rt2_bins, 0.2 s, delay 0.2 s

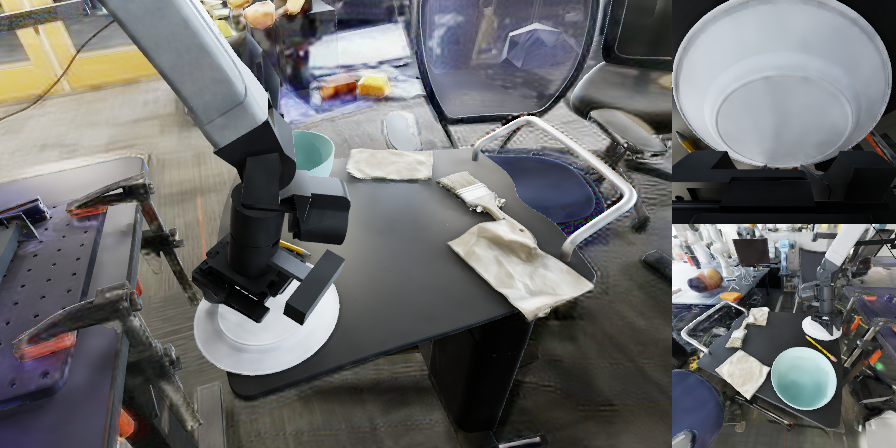R 280 0 21, -23 21 -95, -72 -70 2, 50. Camera 338 -426 422, 20 76 -62, 95 -31 -7

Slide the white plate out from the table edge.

0 132 125 129 131 132 128 83
